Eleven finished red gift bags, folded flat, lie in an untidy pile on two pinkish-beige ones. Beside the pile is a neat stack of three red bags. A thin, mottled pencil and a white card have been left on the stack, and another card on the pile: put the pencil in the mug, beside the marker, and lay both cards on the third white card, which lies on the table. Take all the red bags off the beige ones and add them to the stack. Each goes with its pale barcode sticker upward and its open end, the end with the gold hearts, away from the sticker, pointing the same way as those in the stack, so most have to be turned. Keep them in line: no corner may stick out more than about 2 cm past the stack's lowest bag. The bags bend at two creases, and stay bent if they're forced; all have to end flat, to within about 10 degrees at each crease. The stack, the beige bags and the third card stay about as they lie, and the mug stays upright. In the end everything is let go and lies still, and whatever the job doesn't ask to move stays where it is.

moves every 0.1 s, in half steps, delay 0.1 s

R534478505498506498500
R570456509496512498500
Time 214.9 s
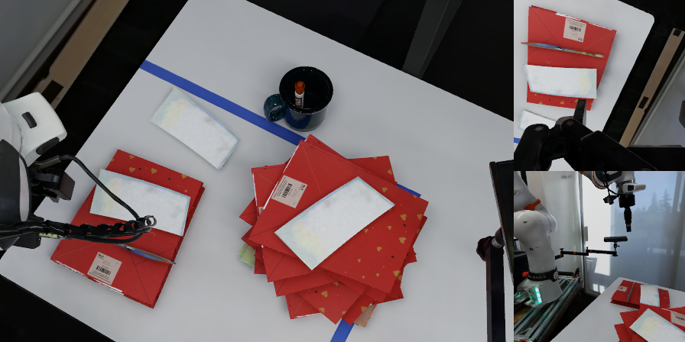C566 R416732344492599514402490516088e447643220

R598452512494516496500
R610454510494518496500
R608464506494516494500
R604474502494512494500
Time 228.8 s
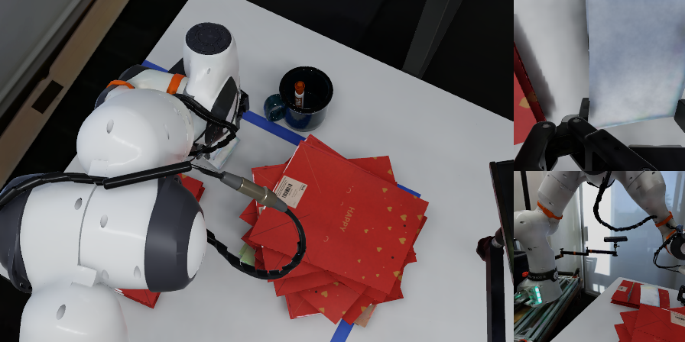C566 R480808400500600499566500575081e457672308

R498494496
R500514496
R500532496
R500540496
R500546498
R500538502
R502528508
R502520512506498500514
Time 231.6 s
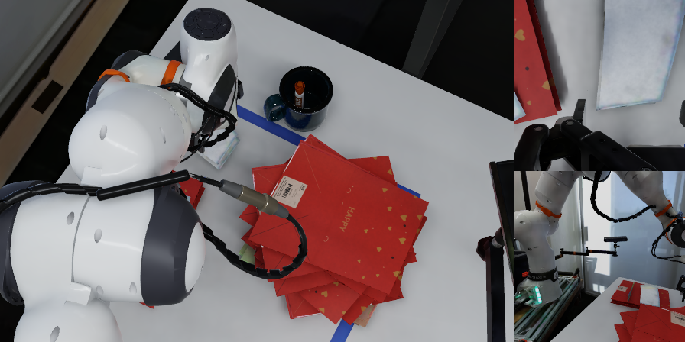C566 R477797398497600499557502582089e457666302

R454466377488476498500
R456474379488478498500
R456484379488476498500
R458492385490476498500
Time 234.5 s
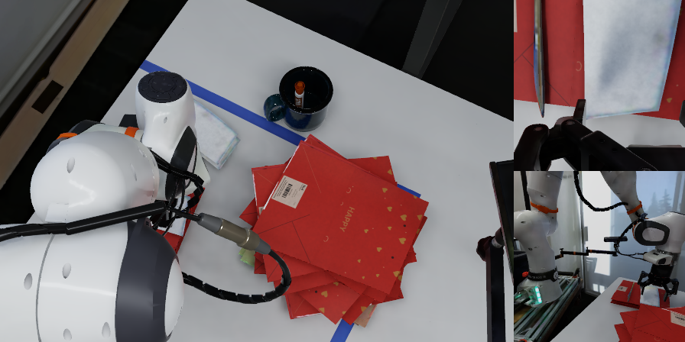C566 R461800365496599487529514595089e454653288

hold
hold
hold
hold
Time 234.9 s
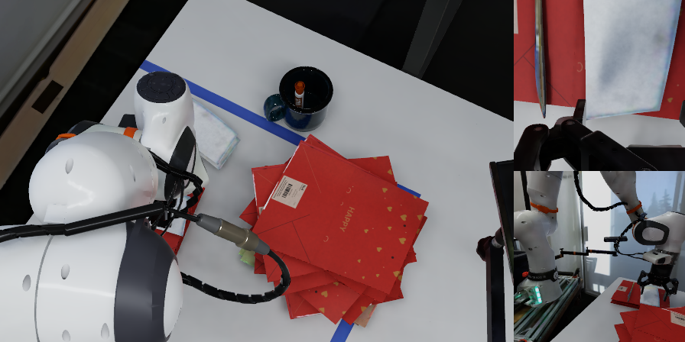C566 R461800364496599487529514595089e454653288

R500518500
R500536498
R498542496
R498546496
R496538494
R492528490
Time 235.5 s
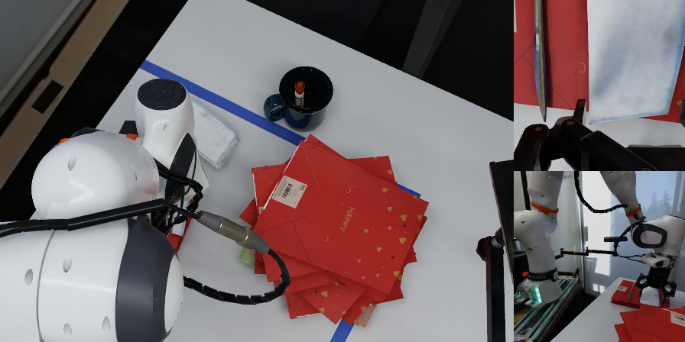C566 R461804363496599486529514595089e454654289

R492522494510500498500
R494520498520500494500
R496518498524500494500
R496514496522500494500
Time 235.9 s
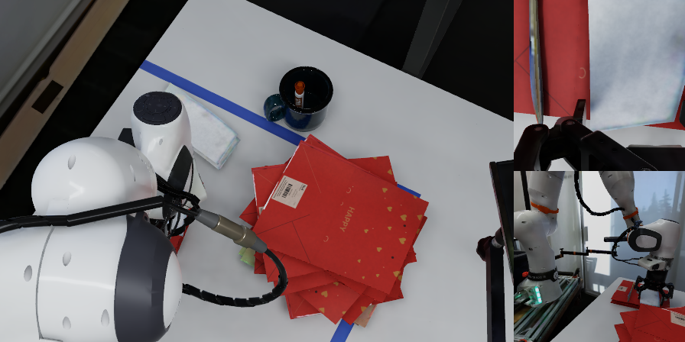C566 R460807362498600492530508595089e453655290

R498504496514500496500
R500498496508500498500
R502494498504500498460
R502494500502500500460
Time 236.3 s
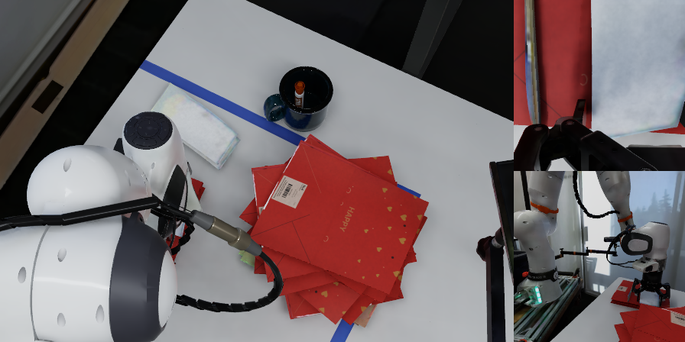C566 R460809362500600499529501596086e452654290

R502496500502500500460
R502498498500500500460
R502500498500500500460
R502498500500500500460
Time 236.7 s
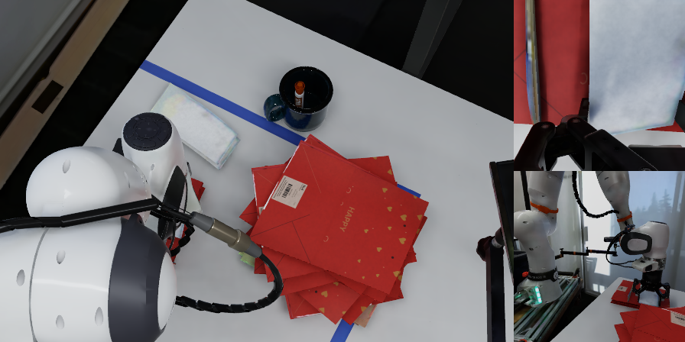C566 R460808362500600500529500596082e452654289

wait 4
R500478500
R500456500
R512428522500510500490
R523408540498520500490
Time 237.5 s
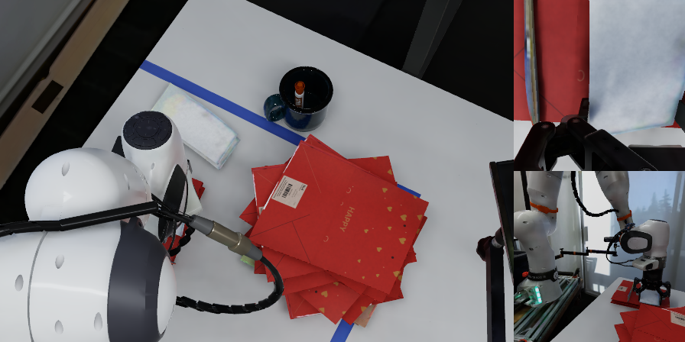C566 R460804363500600501530499595082e452652287

R533418561496524500490
R538438577496524500490
R538466579496522500490
R538492585494522500490
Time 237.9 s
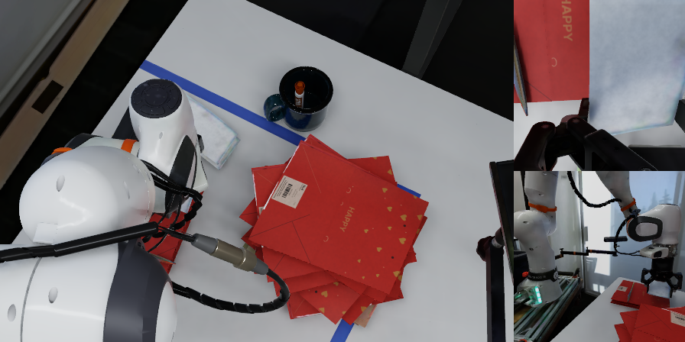C566 R465793370501600502540498592082e453650283

R540512589494524502490
R540524593494522502490
R540538597494524504490
R538546595494524504490
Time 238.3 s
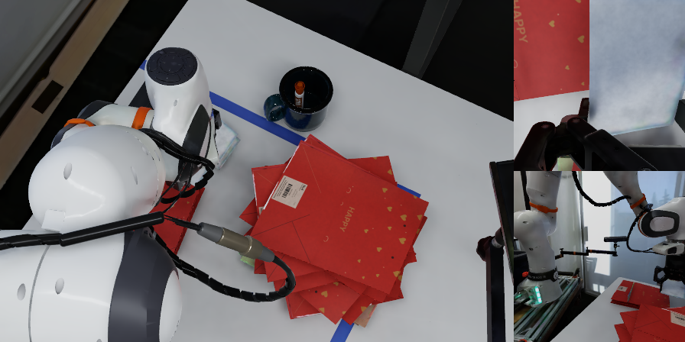C566 R472790381502600503549497587082e454653287

R534550591494522504490
R521546574494516504490
R513552560494514506490
R505554548494514506490
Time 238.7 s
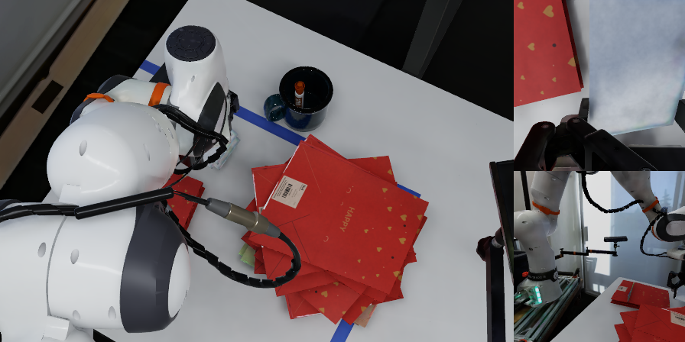C566 R478793391503600502557496582082e455659296

R503554540494514506490
R503552534494512506490
R501548530494510506490
R499542526496508506490
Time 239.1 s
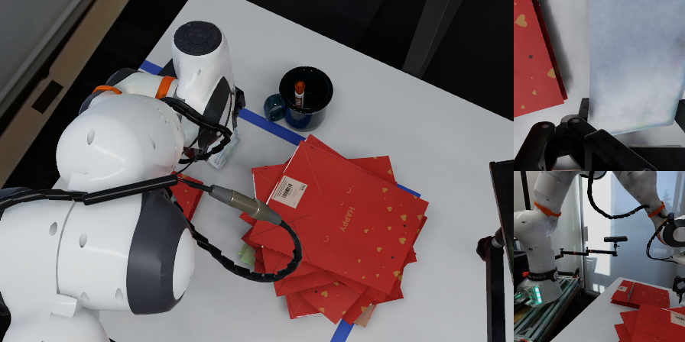C566 R480798396503600502561497579082e455664301

R498540524496508506490
R496538522496508506490
R496538522496508506490
R496536520496508506490
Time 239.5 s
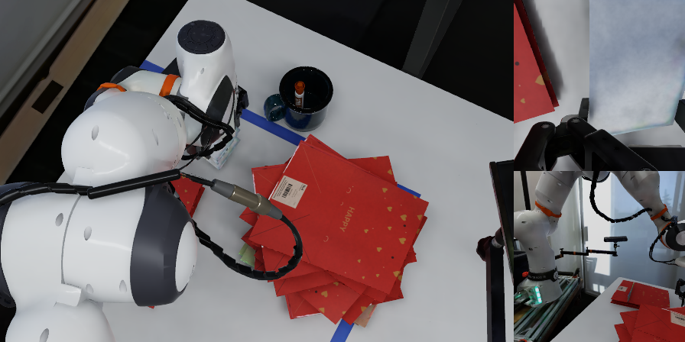C566 R481800398503600501563497577082e456666303

R494532516496506506490
R494528512496504506490
R492526510496504506490
R490524508496504508490
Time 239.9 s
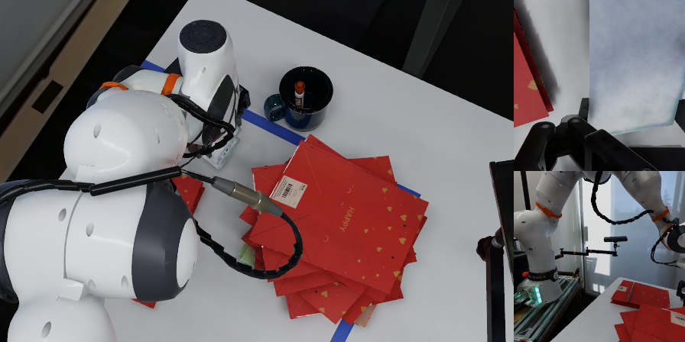C566 R481801399503600501565497576082e456668304

R490524508496502508490
R492522508496502506490
R494516508
R494508506
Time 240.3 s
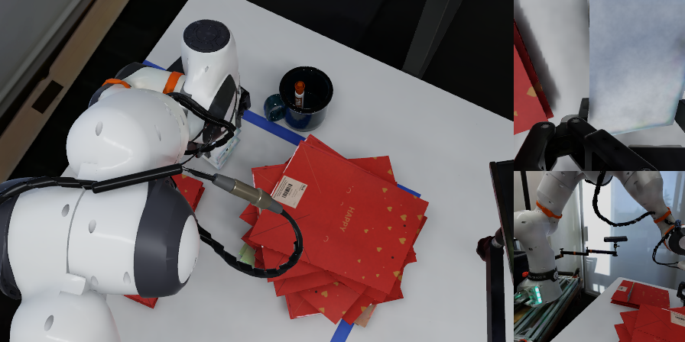C566 R481804399501600500567499575082e456669306

R496502502
hold
R500496496
R500496496
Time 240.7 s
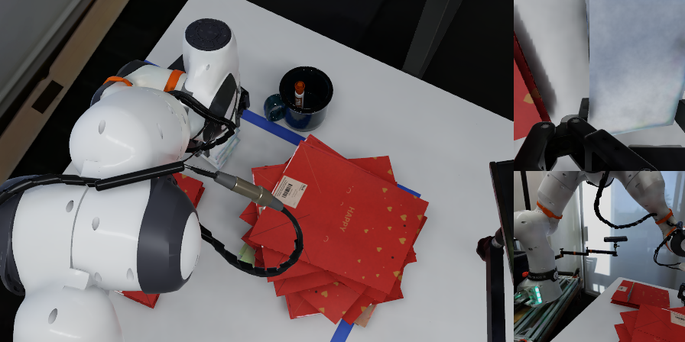C566 R480805400500600499566500575082e456671307

R500496496
R498496496
R498496496
R498496496
R500496496
R500496496
R500514496
R500532496
R500540496
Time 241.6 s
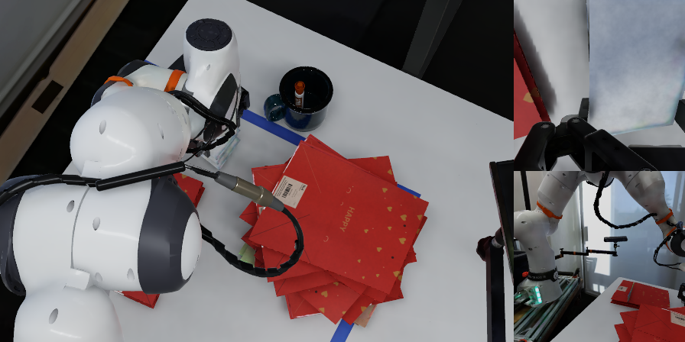C566 R480805400500600499566501575082e456671307

R500546498
R502538504
R504528508
R506520512506498498514
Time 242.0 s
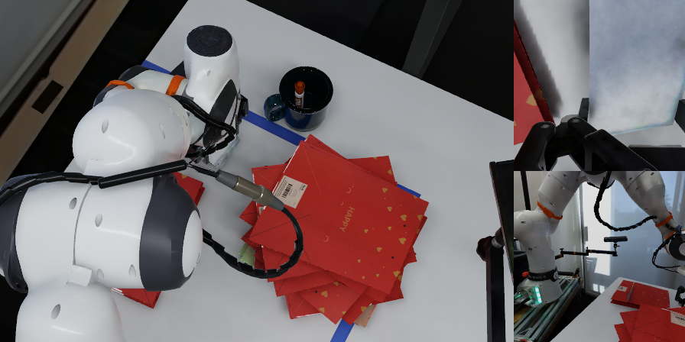C566 R479809398499600497566503575082e456672308

R506516514506498498507
R506514514506500498507
R504514512
R504514510
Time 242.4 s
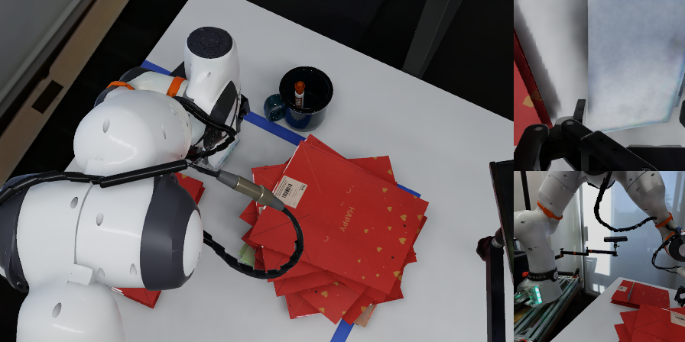C566 R480810399499600498566502575089e456673308

R502512506
R502508504
hold
hold
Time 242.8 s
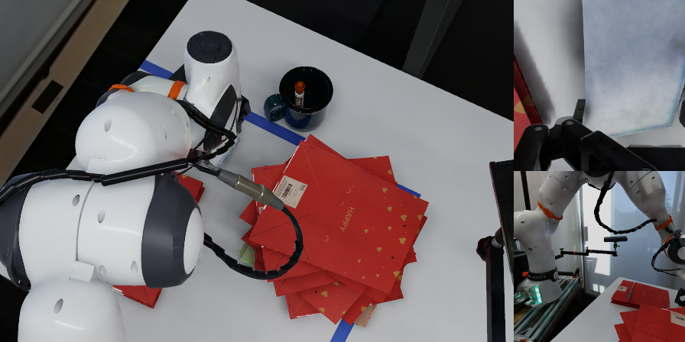C566 R480812399500600500566500575089e456674309

R500496502
R500496502
R500486502
R500476500
R500458498
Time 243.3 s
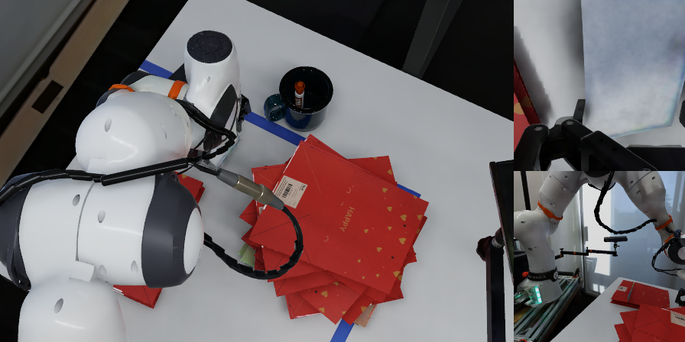C566 R480811400500600500566500575089e456674309

R498438494
R475420468496494498487
R451406439492488494487
R432420415490484492478
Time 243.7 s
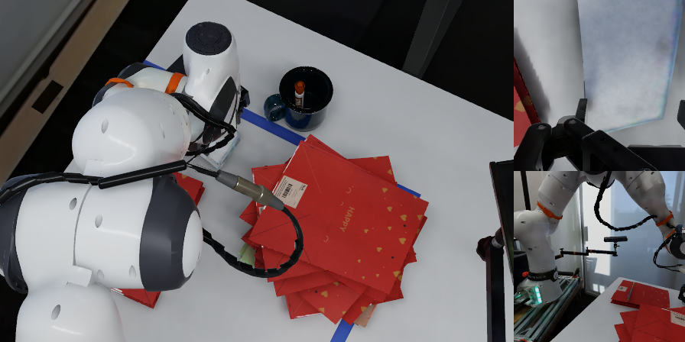C566 R479805402500600502565498576081e456671307

R424436397488484488488
R428452393488486488489
R434466391490488488486
R438472393490490488488
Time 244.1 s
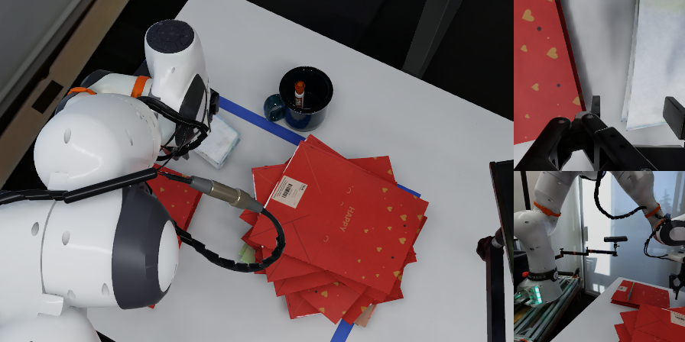C566 R467798394502600500557499582062e451663300

R442474399492490488490
R440474403494490486487
R440476405496490486488
R440478409498490488488
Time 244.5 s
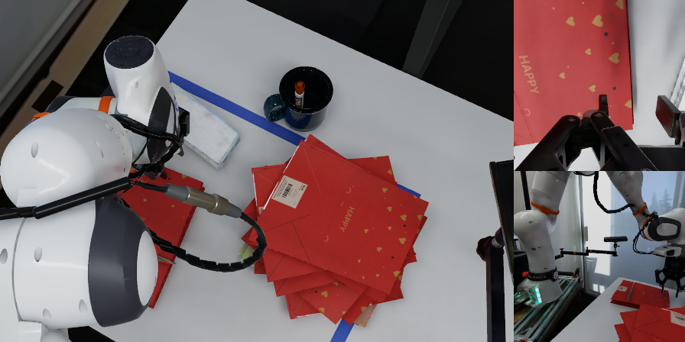C566 R456796382506600495552501586048e447657293

R440480409498490488491
R442482411498490488500
R444482415500490488500
R442484415500490488500
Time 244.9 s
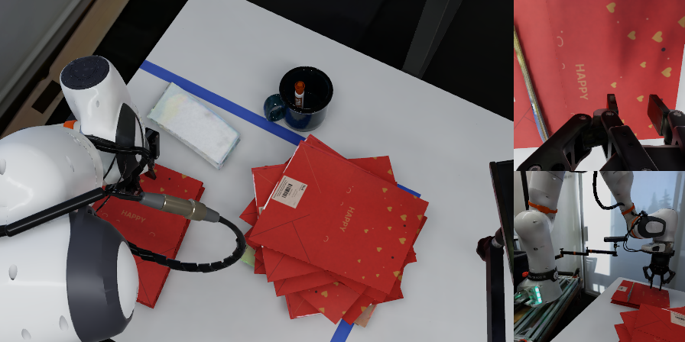C566 R446796372510599493546502589036e443653287

R442486417500490488500
R444488421500490490500
R461488439502494492500
R469490447502494492500
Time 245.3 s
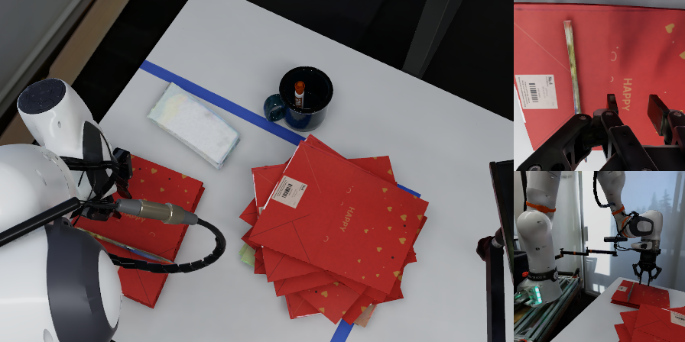C566 R436796362514599492540502592036e441651283

R477492454502496492500
R479492460502496494500
R481492464504496494500
R485492468504498494500
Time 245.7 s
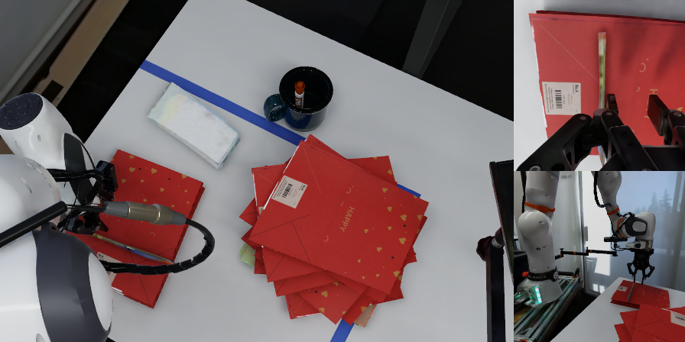C566 R431797356516598491537502593036e439650281

R489490472504498494500
R491490474504498494500
R492490476504498494500
R492490476504498494500
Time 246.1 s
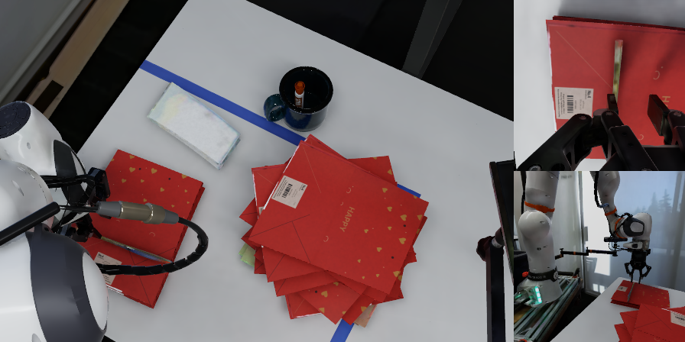C566 R428798354517598491535502594036e438649280

R494490478504500496500
R498488482
R502486486
R504486488504500496500
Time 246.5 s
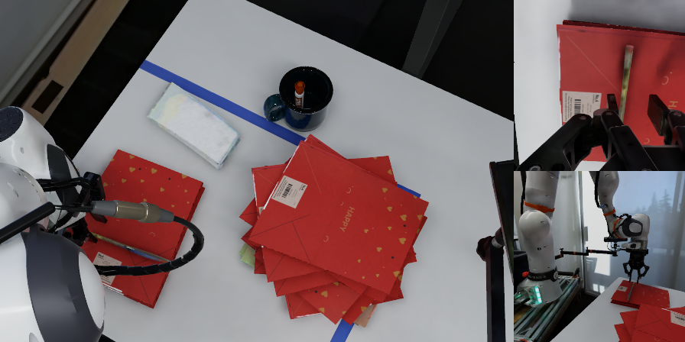C566 R426799352518598491534503594036e438649280

R504486488504500496500
R504486490
R504490492
R504494496
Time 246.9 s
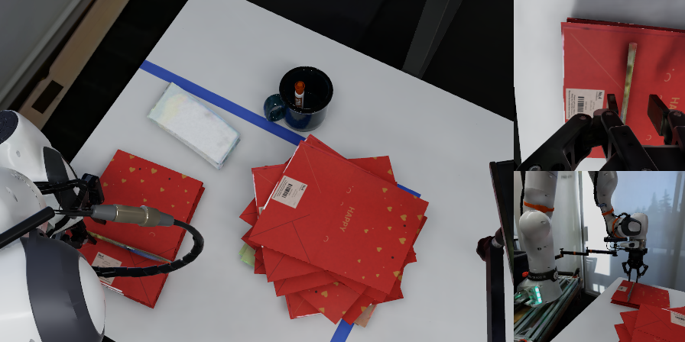C566 R426797351519598492534501594036e438648278

R504498500
R504502502
R502504504
R500504504
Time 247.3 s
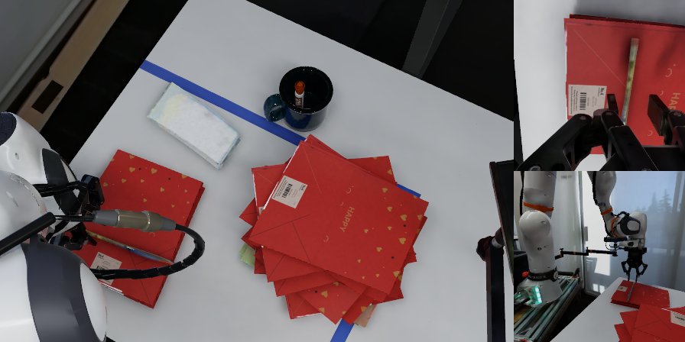C566 R427796350520598493534500594036e439648277

R500504504
R500504504
R500504504
R500504504
R500504504
R500504504
R492528506
R486548510500496500500
R486550510
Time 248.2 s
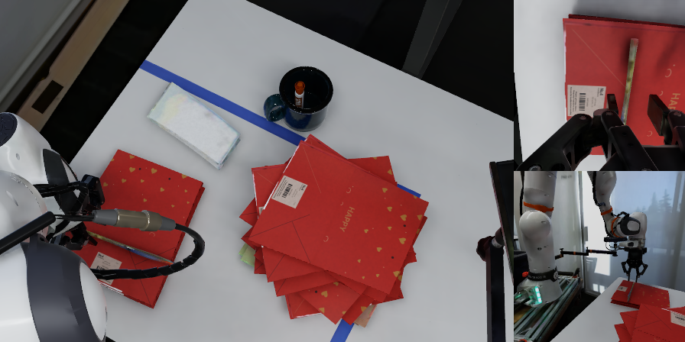C566 R427797350519598493534500594036e438648277

R490548508
R494540508
R496524508
R496514508
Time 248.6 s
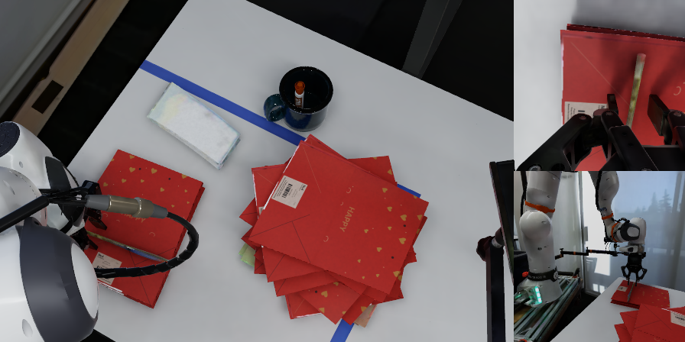C566 R425804350519598493533500595036e436651282

R496504508500500500464
R498502506500500500464
R498500506500500500468
R498502504500500500477
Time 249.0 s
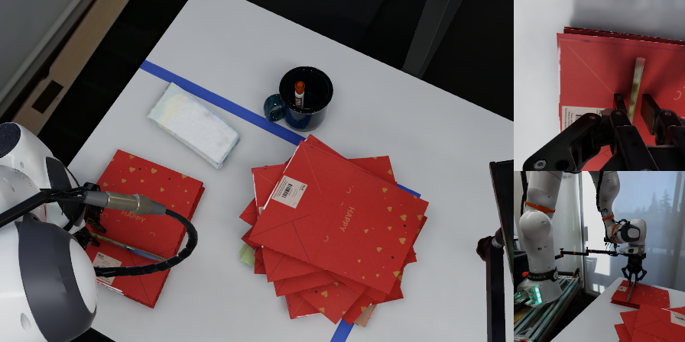C566 R425805351520598493532500595019e435652283

R498502504500500500487
R498502502500500500493
R500502500500500500493
R500502500500500500493
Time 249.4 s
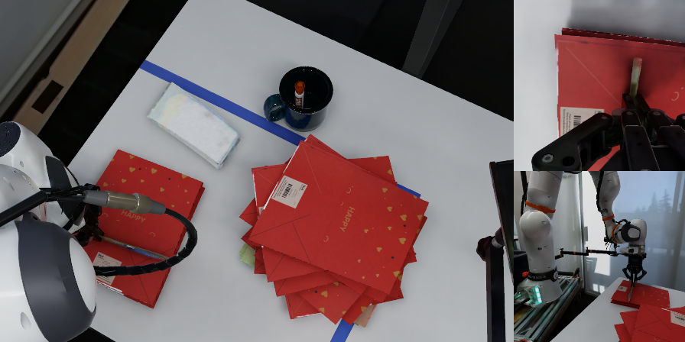C566 R425805352520598493532500595007e435652283

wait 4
R500468500
R500436500
R500436498
R502444492
R504460486
R506474482
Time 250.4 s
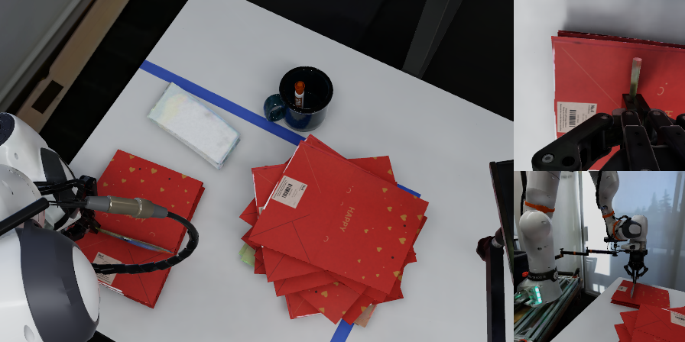C566 R424800354519598495532499595007e437650281

R508482480
R508484480
R506484484
R504486488
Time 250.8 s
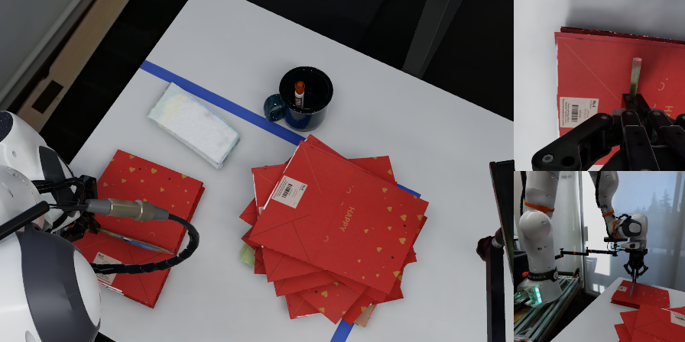C566 R425799353520598494533499595007e437649279

R502490492
R500496494
R500500498
hold
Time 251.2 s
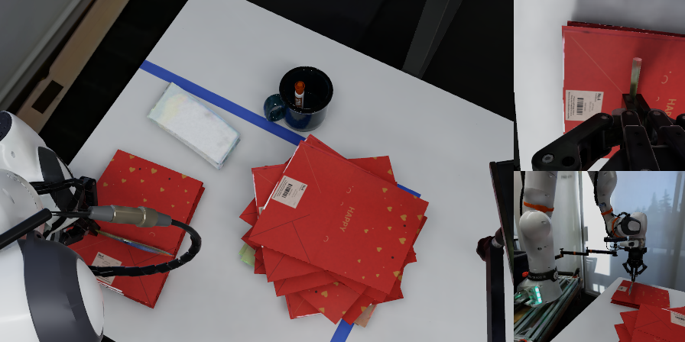C566 R425797351520598493533500594007e438648278

R500504502
R500504504
R498504504
R498504504
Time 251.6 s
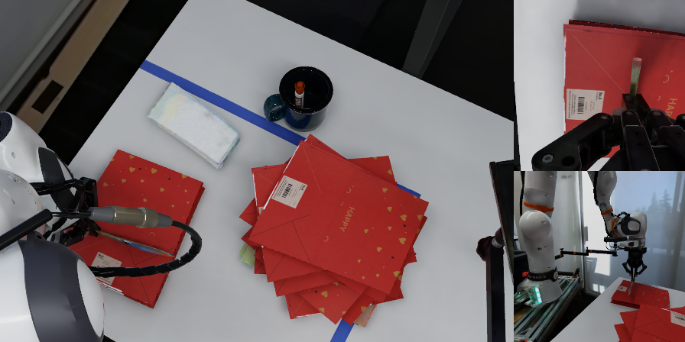C566 R425797351520598493532500595007e438648277

R498502504
R498502504
R498502504
R498502504
R500460506504504508493
R502416510508508514493
R510376518512510522493
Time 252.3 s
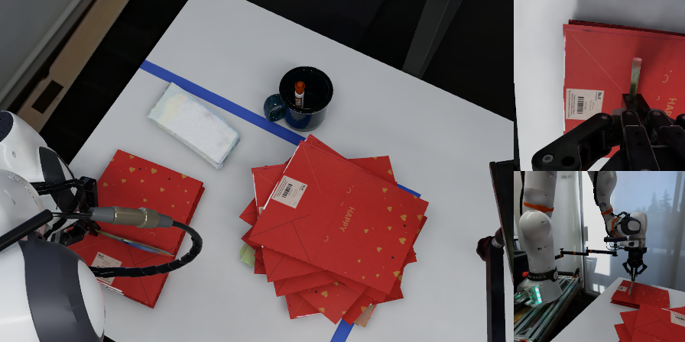C566 R425796352519598494533500594007e439647276

R518350520514510524493
R532344521517510526493
R540350523517510528493
R553366531515512528493
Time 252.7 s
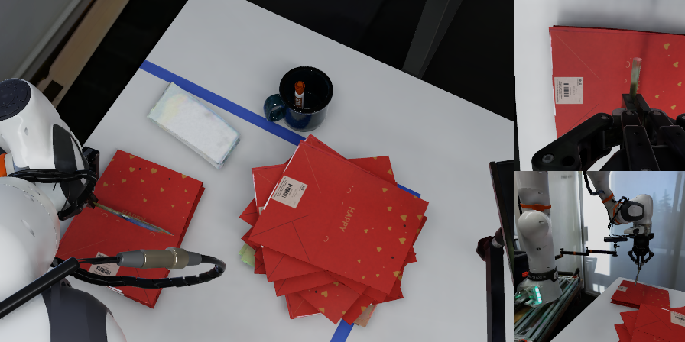C566 R428776359507600501538496593007e446643265

R559380541515512528493
R567394555513512526493
R569404569513510526493
R567424571510510524493
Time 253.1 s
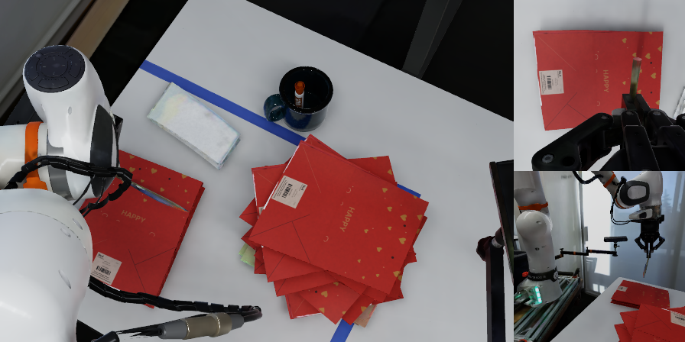C566 R437758366494599510544494590007e452640255

R561440571510508520493
R555454567508508518493
R553464569506508518493
R555472573506508516493
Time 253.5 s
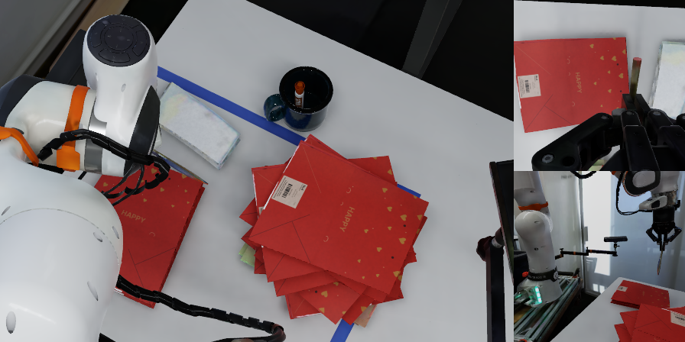C566 R447748376483597517548493587007e455640254

R560478577506508516493
R562484581506508516493
R564488583504508516493
R564490583504506516493
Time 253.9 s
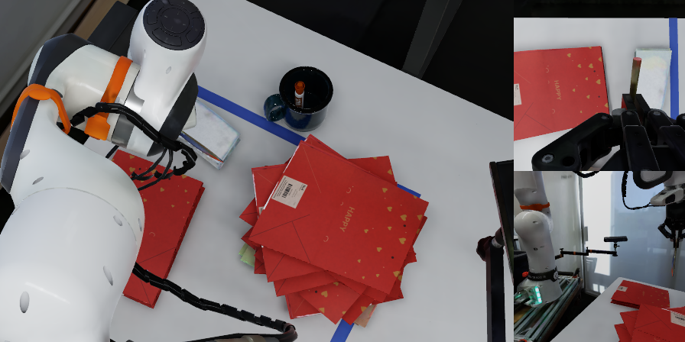C566 R455743386475594523552493585007e455641259

R566494587506506516493
R568498589506508516493
R568500587506508516493
R568504587504508516493
